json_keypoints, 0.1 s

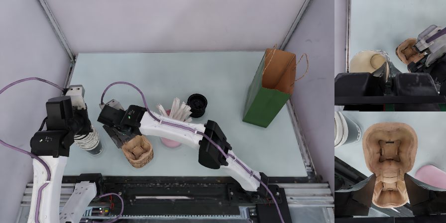R 201 188 130, 38 31 -88, 65 -76 1, 68. L 203 314 246, 74 3 -68, 5 -100 1, 7. Camera -171 7 957, 50 3 -86, 1 -100 -3
{"right": {"points": [156.2, 151.7, 235.0, 172.8, 221.8, 129.5, 229.6, 154.9, 130.5]}, "left": {"points": [114.5, 309.6, 327.7, 203.4, 300.0, 246.6, 202.0, 327.2, 246.4]}}

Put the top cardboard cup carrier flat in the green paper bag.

{"right": {"points": [156.1, 151.5, 244.4, 173.7, 220.4, 138.8, 228.5, 155.7, 139.8]}, "left": {"points": [114.5, 309.5, 327.7, 203.3, 301.9, 246.6, 202.2, 325.0, 246.4]}}
